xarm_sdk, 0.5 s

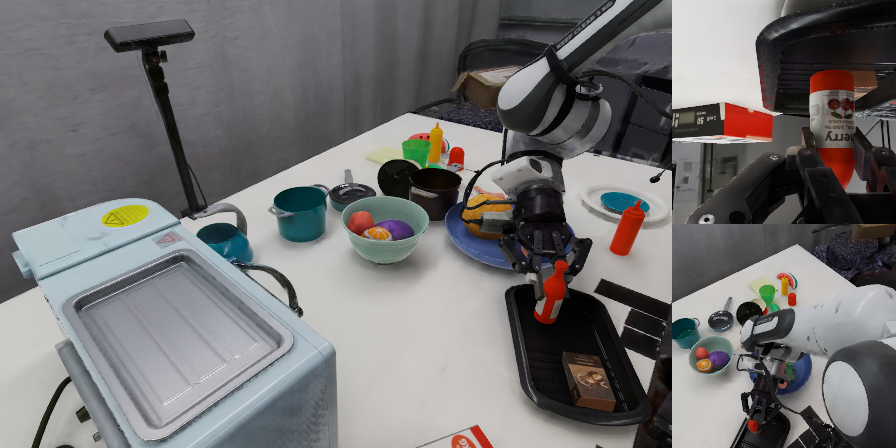R 393 13 79, -49 72 -49, -83 -56 1, 29. Camera 312 576 512, 57 -62 -54, -75 -66 -3
arm.set_servo_cartesian([393.0, 13.4, 79.5, 178.5, 60.7, -57.4])
arm.set_gripper_position(276)

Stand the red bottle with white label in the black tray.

arm.set_servo_cartesian([392.7, 19.5, 58.5, 180.4, 63.0, -56.0])
arm.set_gripper_position(1)
